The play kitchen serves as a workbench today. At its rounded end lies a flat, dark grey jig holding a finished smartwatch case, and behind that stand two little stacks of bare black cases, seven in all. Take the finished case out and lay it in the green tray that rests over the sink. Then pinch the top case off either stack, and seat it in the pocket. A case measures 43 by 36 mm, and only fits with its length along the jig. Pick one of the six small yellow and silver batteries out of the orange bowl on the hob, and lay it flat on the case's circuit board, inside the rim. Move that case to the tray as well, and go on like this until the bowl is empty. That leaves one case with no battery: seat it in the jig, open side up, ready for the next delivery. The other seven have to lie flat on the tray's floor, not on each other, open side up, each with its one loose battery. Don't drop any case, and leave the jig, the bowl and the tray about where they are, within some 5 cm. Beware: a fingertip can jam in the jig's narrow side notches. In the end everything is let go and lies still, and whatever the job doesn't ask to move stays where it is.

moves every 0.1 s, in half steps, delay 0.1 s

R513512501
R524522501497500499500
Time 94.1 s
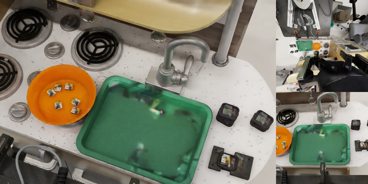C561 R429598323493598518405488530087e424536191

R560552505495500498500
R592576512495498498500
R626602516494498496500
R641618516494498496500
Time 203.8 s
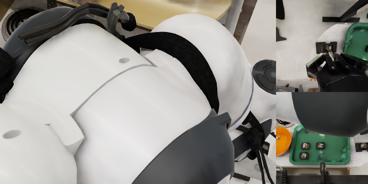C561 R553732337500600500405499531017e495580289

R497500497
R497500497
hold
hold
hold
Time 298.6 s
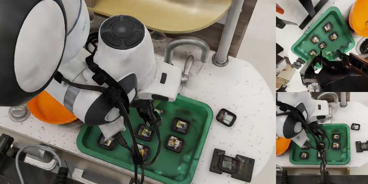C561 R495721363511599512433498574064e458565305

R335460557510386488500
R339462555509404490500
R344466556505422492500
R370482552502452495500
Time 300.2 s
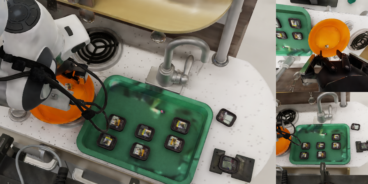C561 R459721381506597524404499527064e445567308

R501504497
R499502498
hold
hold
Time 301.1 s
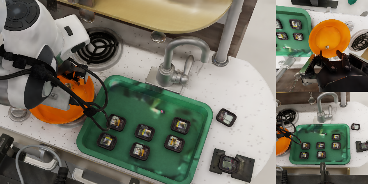C561 R460721381506597522404500528063e444568309

R504530516500500500466
R505538518500500500469
R505540518500502500478
R504536511500502500487
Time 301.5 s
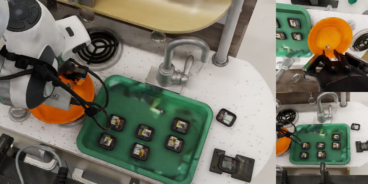C561 R460725382507597522404500528034e444570310

R503528507
R501522504
R501516502
R498516494
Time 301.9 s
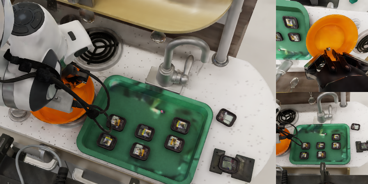C561 R460729382507597521404500528030e444574312

R498516490
R499510492
R499506496
hold
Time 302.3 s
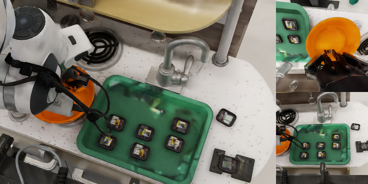C561 R460731381507598520404501528030e444575312

hold
hold
R498502501504500500478
R497502499504500500478
R497502497503500501481
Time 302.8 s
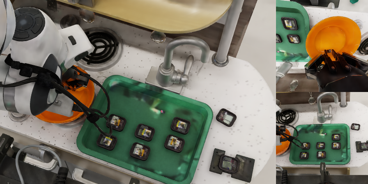C561 R460730382507597522404501528019e444575312

R498504494501500502489
R497504493500500500489
R497504493500500500489
R498504494
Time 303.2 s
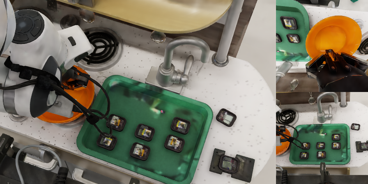C561 R460730382507597523404501528019e444575312

R498504494
R498504494
R498504494
R496496491
R498488488
R498478488
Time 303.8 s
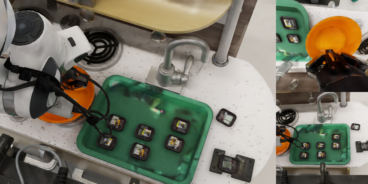C561 R460730382507597523404501528019e444575312

R498468488
R498450488
R499436492
R514404486
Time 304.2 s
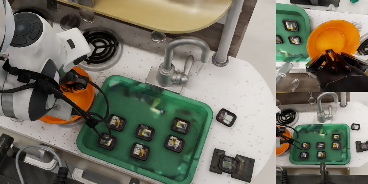C561 R460729380507597523404501528019e444573311

R527382477
R566392455494500502490
R600410436491498504490
R634442421486498503490
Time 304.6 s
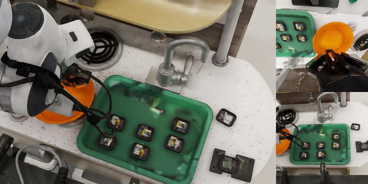C561 R466718376507597522405500530019e449565306

R656468415484496504490
R663484412485496506490
R661492417485496506490
R659492422485496506490
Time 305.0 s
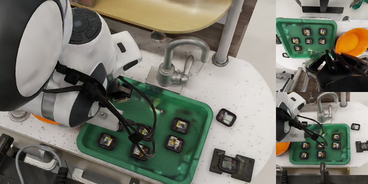C561 R494718360505599514405501532019e466561299

R657492429485494506490
R658492437485494506490
R661496440485494506490
R666502441487494505490
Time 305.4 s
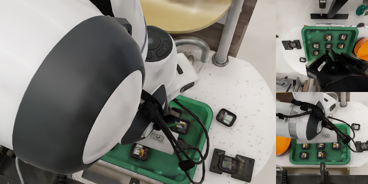C561 R517719347503600506405501532019e480562291

R668508440487494505490
R666514443489494504490
R665518445491494504490
R641534459494494502490
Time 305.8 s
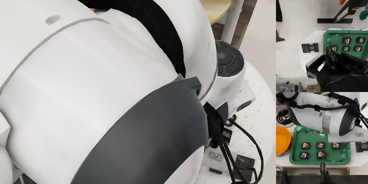C561 R537721336500600501405500533019e489565286

R617550470498494501490
R577554490498494501490
R546550504498494501490
R527534515498494501490
